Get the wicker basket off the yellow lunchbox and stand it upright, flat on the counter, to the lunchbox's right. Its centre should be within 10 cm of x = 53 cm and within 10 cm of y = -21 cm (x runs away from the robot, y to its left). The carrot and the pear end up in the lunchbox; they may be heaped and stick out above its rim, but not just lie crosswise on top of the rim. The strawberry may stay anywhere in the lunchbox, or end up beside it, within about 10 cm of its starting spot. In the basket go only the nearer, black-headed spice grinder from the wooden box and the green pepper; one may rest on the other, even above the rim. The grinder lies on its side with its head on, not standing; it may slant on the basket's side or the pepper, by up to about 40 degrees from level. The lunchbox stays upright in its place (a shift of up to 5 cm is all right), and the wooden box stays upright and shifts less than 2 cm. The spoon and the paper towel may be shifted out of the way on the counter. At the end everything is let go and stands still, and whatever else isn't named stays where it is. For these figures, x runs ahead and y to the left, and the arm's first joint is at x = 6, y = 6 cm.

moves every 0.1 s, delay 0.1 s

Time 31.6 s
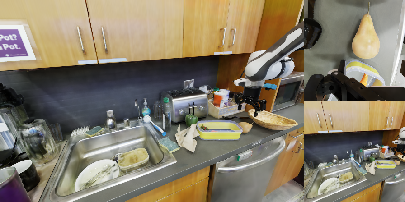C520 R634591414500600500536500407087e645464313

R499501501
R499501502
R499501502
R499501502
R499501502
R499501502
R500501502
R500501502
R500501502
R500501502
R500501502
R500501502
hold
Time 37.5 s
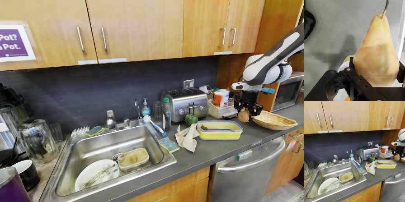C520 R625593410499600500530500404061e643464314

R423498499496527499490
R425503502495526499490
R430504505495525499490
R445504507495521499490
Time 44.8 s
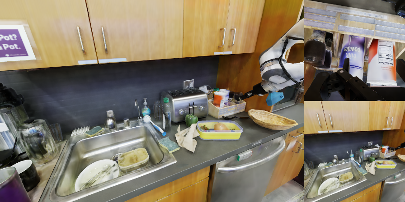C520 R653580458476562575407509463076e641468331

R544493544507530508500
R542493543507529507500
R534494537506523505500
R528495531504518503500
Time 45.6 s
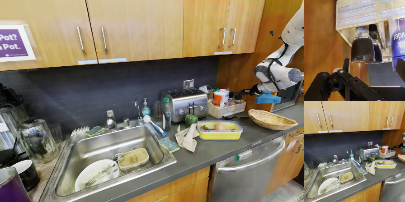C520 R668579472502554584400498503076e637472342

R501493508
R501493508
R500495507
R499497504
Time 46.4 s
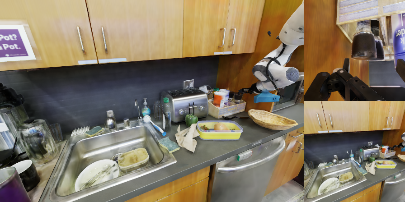C520 R668578474503553585400500503076e635473344

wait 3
R500506508
R501513516500501500500
R502522527500502500500
R503531536500503501500
R503533539
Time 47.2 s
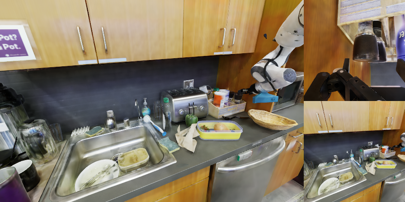C520 R669581478505553585400502504076e633476349

R503532539
R503528536
R504523534
R504519530
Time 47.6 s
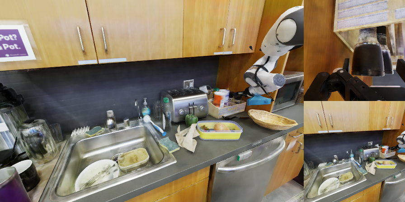C520 R669589487506553584400503505076e629484358

R504517528501501503500
R503513520501501503500e497518518
R502510514500500503500
R501507508500500503500
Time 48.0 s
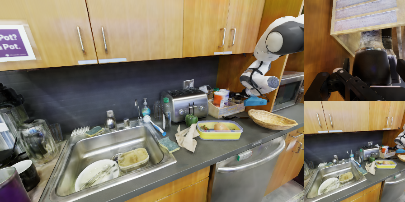C520 R670592493507553584400503506076e628489363

R502504505
R502502503
R502502502
R502502502500500502460
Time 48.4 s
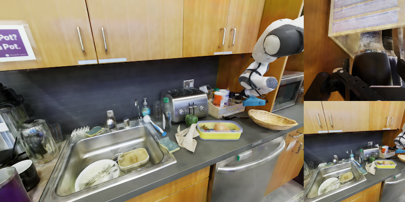C520 R670592494507553584400502507076e627490364

R500503502500499502460
R499503501500499501460
R498502501500499501460
R497501500500499500460
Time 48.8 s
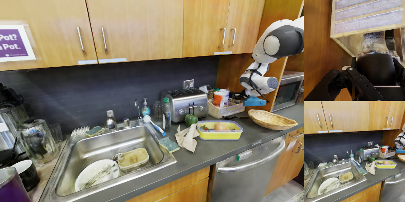C520 R671593494506553584400500507054e628490365

R497501500500499500460
R497501500500500500460
R497501499500500500460
R497501499
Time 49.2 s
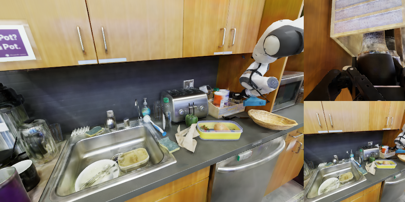C520 R670593494505553585400500506054e628490365

R498501499
R498501499
R499501499
R499501499
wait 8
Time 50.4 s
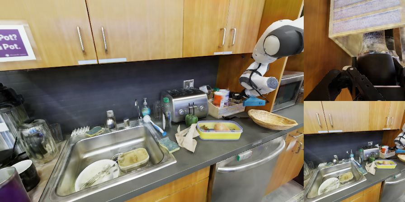C520 R670593494506553585400500506054e628490365

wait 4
R499492497
R498482496
R498471495
R498460495
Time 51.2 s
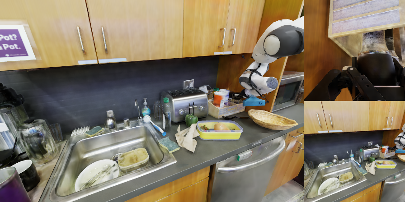C520 R669593494506554584400500507054e628489364

R501447496
R503437497
R505432497
R506431497502501502490
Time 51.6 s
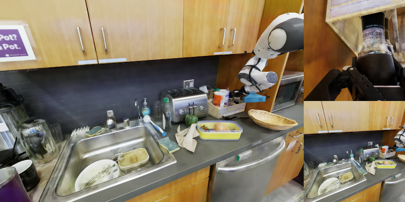C520 R668583494506555583400503506054e629486360

R507434492501500502490
R507438488500500502490
R508451475497499501490
R508463464494498501490
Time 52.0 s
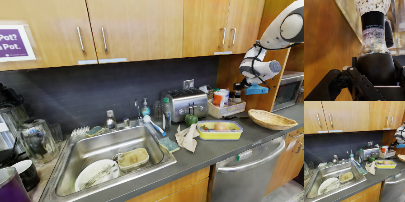C520 R668570492506557582400504504054e632480354

R508474460492497500490
R508481460491497500490
R508484464491497500490
R508487468491497500490
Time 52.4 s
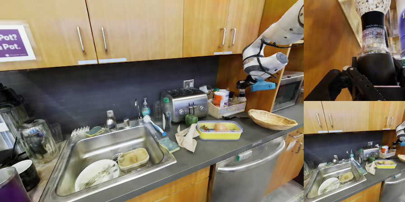C520 R669568482503565576400507498054e636475346

R508489471492498500490
R508490473492498500490
R509492475491498500490
R509493475490497500490
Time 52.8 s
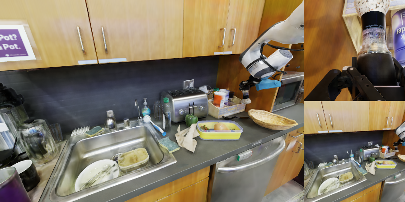C520 R670570476503573568401510493054e638472341

R508495475488497500490
R508497474486496500490
R509501470482495498490
R511505467479494497490
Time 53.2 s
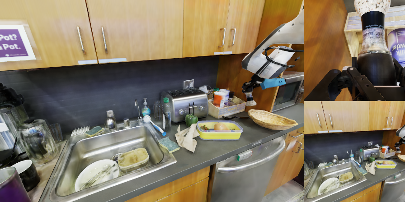C520 R671574469501583556402512484054e639470337

R514508463476493495490
R516510461474493494490
R518510462472493493490
R519510464472492492490
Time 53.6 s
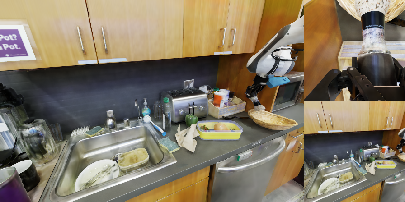C520 R672582456500595531406510468054e640470336

R522510467471492491490
R524513469471492489490
R526515472471491487490
R528515473471490487490
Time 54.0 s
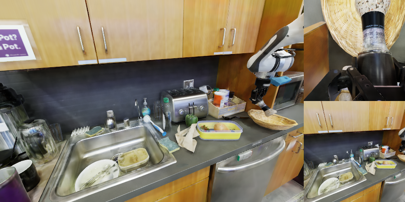C520 R673589443504600501411504455054e639471340

R527511479475491487490
R527507484479493488490
R525500491485495490490
R523495495489497491490
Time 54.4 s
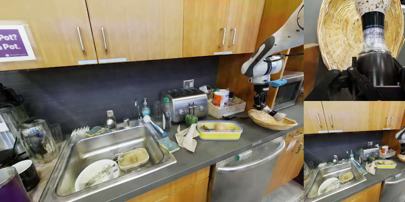C520 R675596436511597479416498445054e635476348

R521489499493499492490
R520486502496501493490
R518484503498501494490
R518483504499502495490
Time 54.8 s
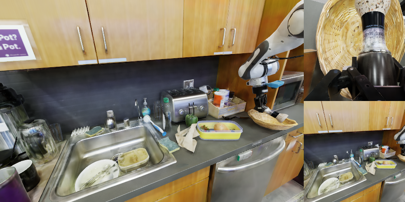C520 R676598435514595474418496443054e633478351

R518483503500502495490
R518484503500502495490
R514487503500502495490
R508491502500502497490
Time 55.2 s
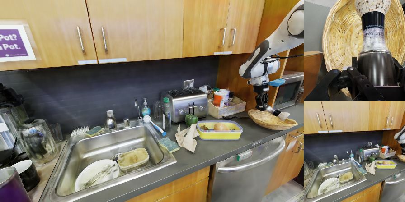C520 R680595435517595473418499443054e633478351

R502496501
hold
hold
hold
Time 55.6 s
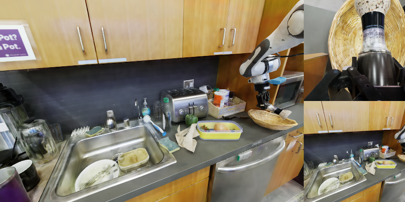C520 R680593436518595473417500444054e633478351

hold
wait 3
R498509503500499500490
R495517506500498500490
R493527509
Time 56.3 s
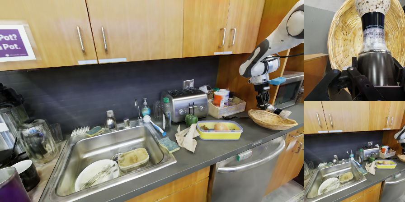C520 R680594435518594472417500445054e633479352

R490535513501497500490
R491536513502497501490
R492535511502498502490
R495531509502499503490
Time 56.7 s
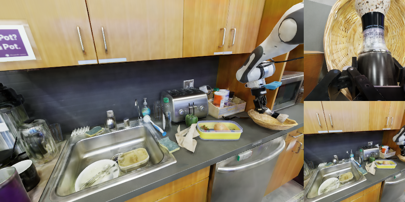C520 R679603437521594472418501443054e630482356

R496527507502499503490
R497519507502499503490
R497512507503499504490
R496507507503499504490
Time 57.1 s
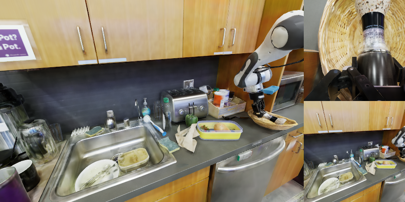C520 R679609437522593471418502443054e629485359

R496505507503499505490
R496504506503499505514
R496504506503499505511
R498504505502499504511
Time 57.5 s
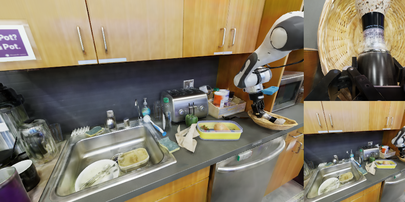C520 R678609438521594473418501443059e629485360

R498503503501499503506
R498503501
R498502500
R499501499
